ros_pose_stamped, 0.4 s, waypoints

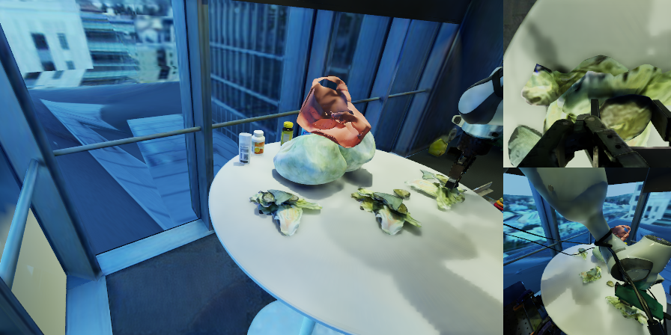R 522 -345 58, 2 -1 -100, -13 99 -1, 54. Camera 312 557 444, 73 -48 -48, -53 -85 5
pose: {position: {x: 0.5220, y: -0.3452, z: 0.0583}, orientation: {x: -0.065, y: 0.998, z: -0.004, w: 0.009}}
gripper: {position: 0.0536}

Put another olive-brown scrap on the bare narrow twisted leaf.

pose: {position: {x: 0.5300, y: -0.3488, z: 0.0509}, orientation: {x: -0.051, y: 0.999, z: 0.001, w: 0.000}}
gripper: {position: 0.0532}
